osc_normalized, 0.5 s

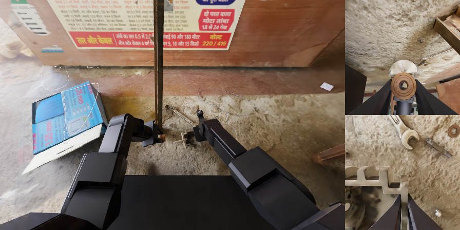R 515 -115 77, 16 4 -99, 21 -98 -1, 8. L 482 81 140, 9 -60 -80, 100 8 6, 34. Base. Camera 218 25 802, 50 1 -86, 0 -100 -1

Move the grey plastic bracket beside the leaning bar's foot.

[0.015, 0.011, 0.007, -0.003, -0.008, 0.006, 1.00, 0.000, 0.000, 0.000, 0.000, 0.000, 0.000, 1.00, 0.000, 0.000, 0.000]
